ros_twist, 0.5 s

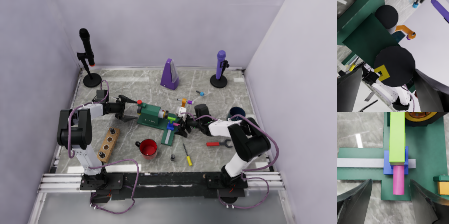R 281 -71 48, 21 84 -51, 97 -25 -2, 63. L 359 161 105, 31 -81 -50, 69 -17 70, 83. Camera -165 17 978, 51 -4 -86, -2 -100 3

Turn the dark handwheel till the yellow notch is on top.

right_twist: {linear: {x: 0.004, y: 0.014, z: -0.009}, angular: {x: 0.00, y: 0.00, z: 0.00}}
right_gripper: {position: 0.063}
left_twist: {linear: {x: 0.002, y: -0.024, z: -0.005}, angular: {x: 0.01, y: 0.00, z: 0.00}}
left_gripper: {position: 0.084}
